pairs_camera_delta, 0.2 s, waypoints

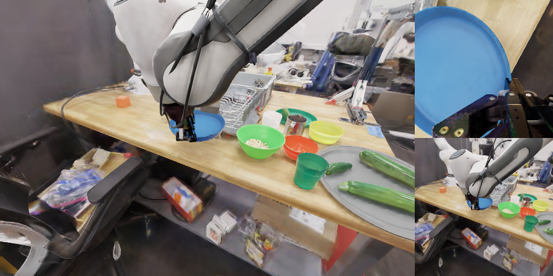R -42 -1 525, 18 60 78, -8 80 -59, 3. Camera 390, 1 -84 -54

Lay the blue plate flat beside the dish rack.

position x=-16 y=+39 z=+15 rotation rx=-0.4 ry=+1.1 rz=+1.1 grip=-3
